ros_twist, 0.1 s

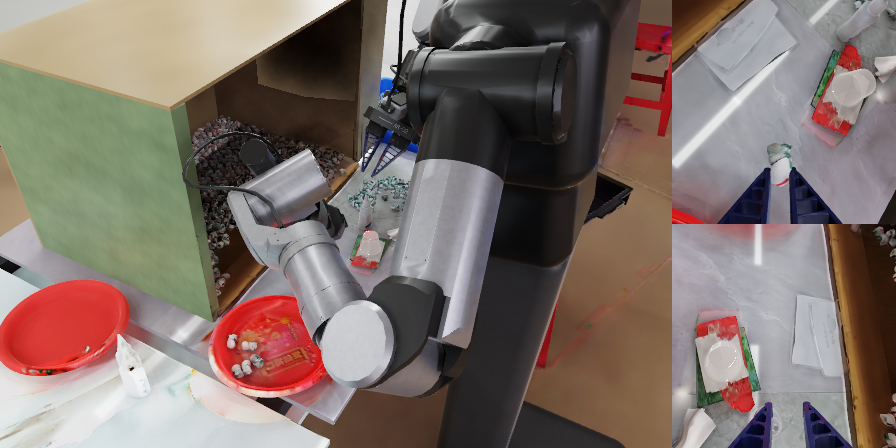R 260 -69 145, 19 64 -74, 97 0 24, 20. L 251 133 107, 19 -61 -77, -70 -63 33, 13. Camera -149 772 747, 39 -68 -62, -87 -50 0

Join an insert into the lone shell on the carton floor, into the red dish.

right_twist: {linear: {x: -0.003, y: -0.014, z: -0.007}, angular: {x: -0.01, y: 0.09, z: -0.10}}
right_gripper: {position: 0.020}
left_twist: {linear: {x: 0.007, y: 0.058, z: -0.018}, angular: {x: 0.14, y: -0.09, z: 0.17}}
left_gripper: {position: 0.000}
